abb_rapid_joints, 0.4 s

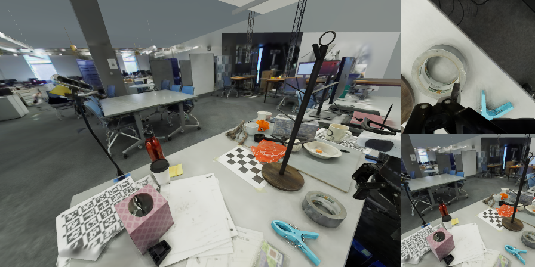R joints 17 -1 -19 -156 0 155 -41, 405 -11 140, 1 1 -100, -65 76 0, 87. Camera 519 410 479, 70 -55 -46, -64 -77 -6
MoveAbsJ [17.3,-1.0,-19.0,-155.9,-0.1,155.2,-41.4], vmax, fine, tool0;
g_MoveTo 87.0;

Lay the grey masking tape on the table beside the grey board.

MoveAbsJ [17.7,-0.4,-19.2,-155.5,0.0,155.0,-41.4], vmax, fine, tool0;
g_MoveTo 86.4;
